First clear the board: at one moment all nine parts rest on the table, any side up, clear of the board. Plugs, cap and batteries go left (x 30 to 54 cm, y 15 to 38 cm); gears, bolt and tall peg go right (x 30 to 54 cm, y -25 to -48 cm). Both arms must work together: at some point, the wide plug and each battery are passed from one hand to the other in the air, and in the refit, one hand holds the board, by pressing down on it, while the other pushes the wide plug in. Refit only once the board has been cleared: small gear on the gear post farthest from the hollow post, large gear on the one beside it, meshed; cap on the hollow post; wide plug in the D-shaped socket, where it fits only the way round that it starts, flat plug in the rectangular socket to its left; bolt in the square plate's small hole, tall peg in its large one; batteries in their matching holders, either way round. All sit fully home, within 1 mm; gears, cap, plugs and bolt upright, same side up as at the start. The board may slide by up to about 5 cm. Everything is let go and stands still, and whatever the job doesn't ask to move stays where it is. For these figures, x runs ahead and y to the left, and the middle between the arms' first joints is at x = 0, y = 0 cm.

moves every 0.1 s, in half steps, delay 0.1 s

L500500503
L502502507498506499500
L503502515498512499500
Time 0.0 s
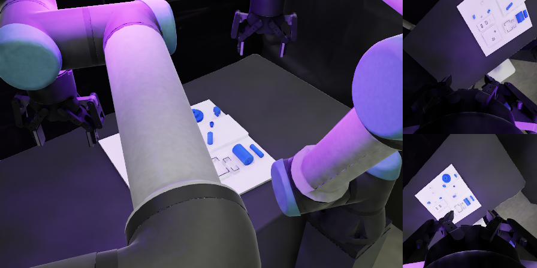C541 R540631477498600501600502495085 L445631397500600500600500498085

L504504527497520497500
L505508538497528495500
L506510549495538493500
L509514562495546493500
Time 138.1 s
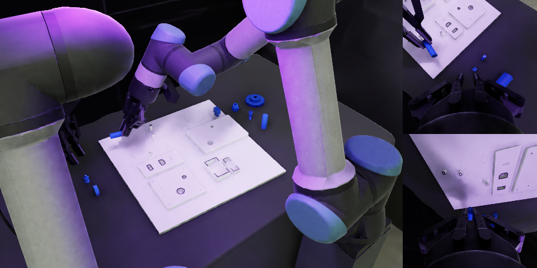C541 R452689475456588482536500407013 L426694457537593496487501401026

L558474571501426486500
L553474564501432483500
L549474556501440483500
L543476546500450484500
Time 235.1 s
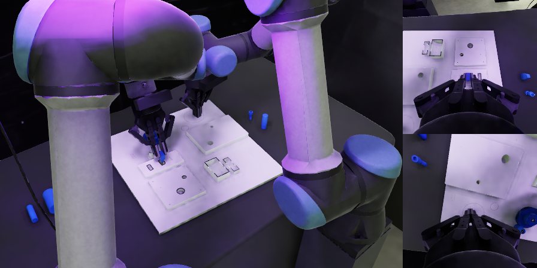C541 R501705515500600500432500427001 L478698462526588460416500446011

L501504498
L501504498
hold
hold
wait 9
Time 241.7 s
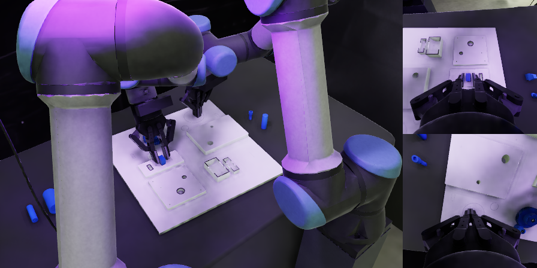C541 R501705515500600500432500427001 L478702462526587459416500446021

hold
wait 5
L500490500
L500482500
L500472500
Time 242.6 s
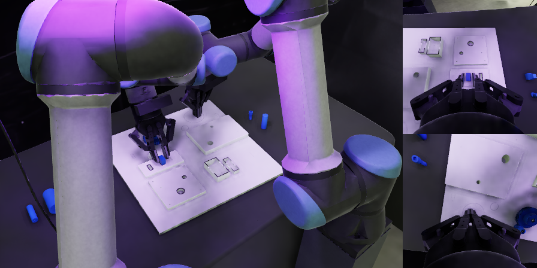C541 R501705515500600500432500427001 L478701462527587458416500446021

L500464500
L499460502
L499458502
L499466502
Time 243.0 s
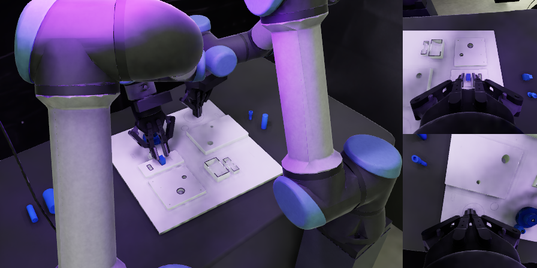C541 R501705515500600500432500427001 L478698462527587458416500446021

L499474502
L499482502
L500488500
L500492500
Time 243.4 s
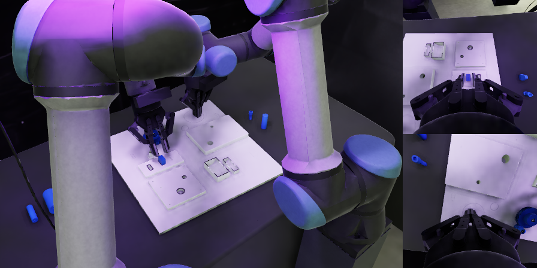C541 R501705515500600500432500427001 L478695462527587458416500446021

L500496500
hold
hold
hold
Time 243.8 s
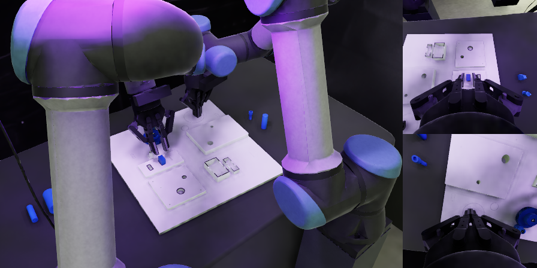C541 R501705515500600500432500427001 L478694462527587459416501446021

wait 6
R500494500
R500486500
R500478500500500500524
R500470500500500500524
R499464502502500501524
R499460502502500501524
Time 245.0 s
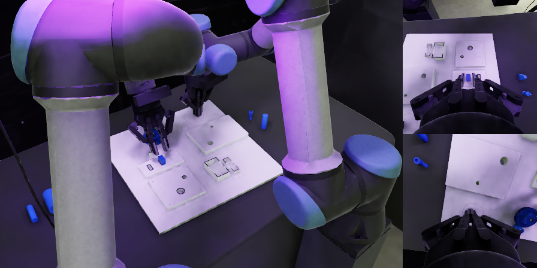C541 R501703515501600499432500427012 L478695462527587459416500446021

R497458503502500501513
R497458503
R499466504
R499474504
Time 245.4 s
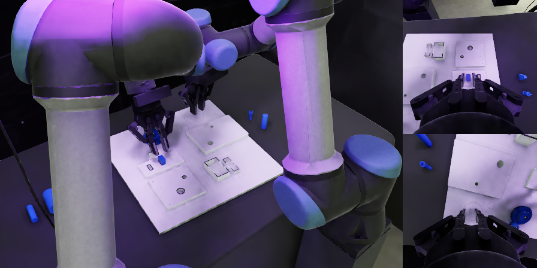C541 R501699514500600500432500427025 L478695462527587459416500446021

R499480504
R497486503
R497488503
R497490503
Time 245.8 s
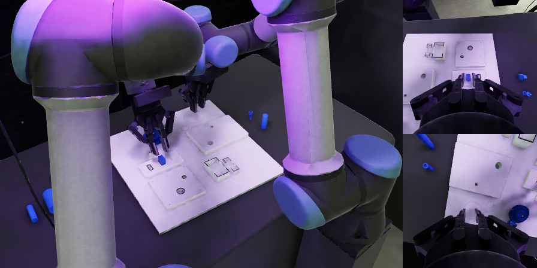C541 R501698515500600500432500427025 L478695462527587459416500446021

R497494503
R499496502
hold
hold
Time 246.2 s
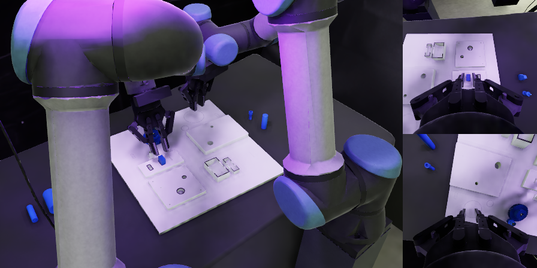C541 R501697515500600500432500427025 L478695462527587459416500446021

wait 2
R526504503498498496500
R586508509493496486500
R664512508483490476500
R730512501475486467500
R756510488470482465500
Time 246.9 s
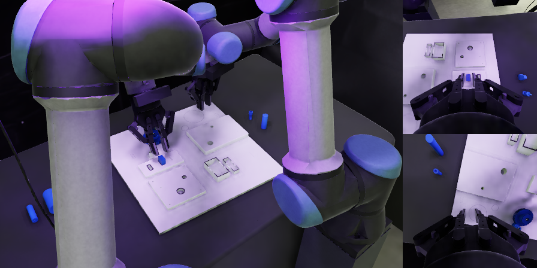C541 R512697516506600497433502425025 L478695462527587459416500446021

R705508485473486473500
R663504479478488479500
R602502483485492487500
R563502487491494492500
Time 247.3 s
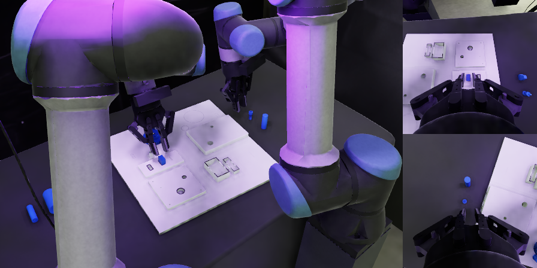C541 R537698515518598487438501421025 L478695462527587459416500446021

R533502491494498495500
R518502494
R509502495
R505502497
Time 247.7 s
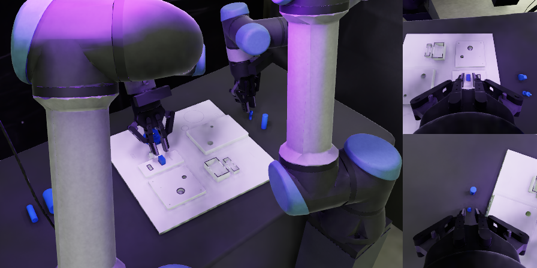C541 R540698514520597485439500421025 L478695462527587459416500446021

R503502497
hold
hold
hold
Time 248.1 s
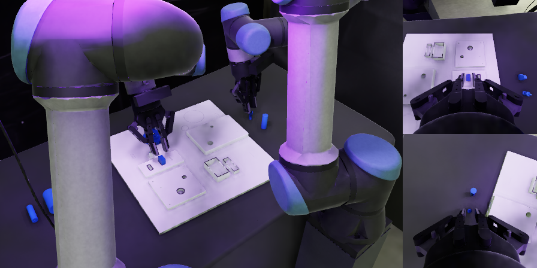C541 R541698514520597485439500421025 L478695462527587459416500446021

hold
L445502475
L331510413503500503500
L229518339
L254516349
L313512377
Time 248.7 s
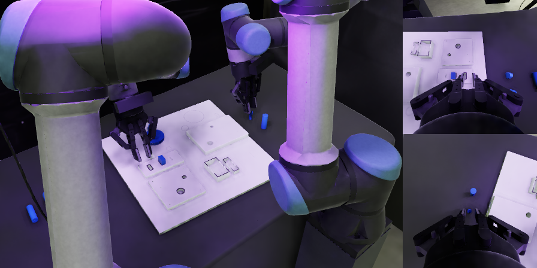C541 R541698514520597485439500421025 L457696451526588459416500446021

L348508383
L403504420
L438502446
L472500474
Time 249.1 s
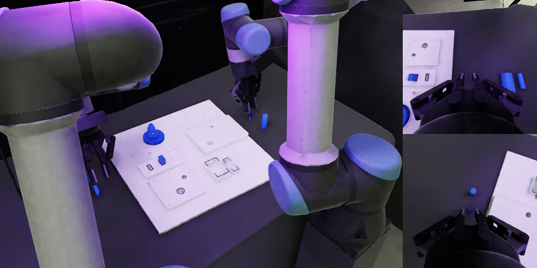C541 R541698514520597485439500421025 L439697437526588460415500447021

L495498496
L508498506
L513498513
L514498514
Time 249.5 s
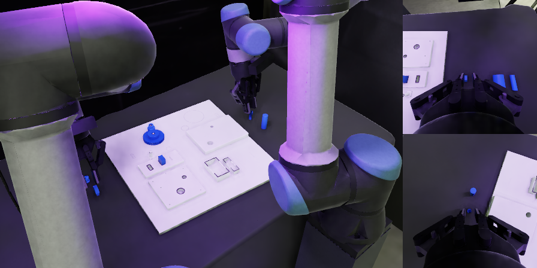C541 R541698514520597485439500421025 L436697435526588460415500447021

L513498513
L510498510
L505500507
hold
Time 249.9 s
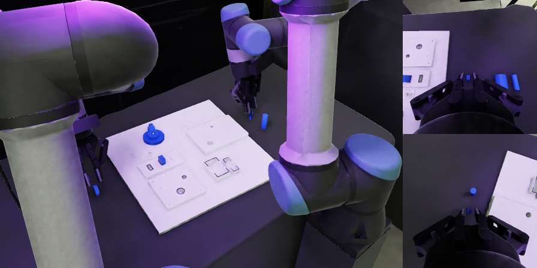C541 R541698514520597485439500421025 L438697437525588460416500446021

hold
L497502497
L497502497
L497502497
L497502497
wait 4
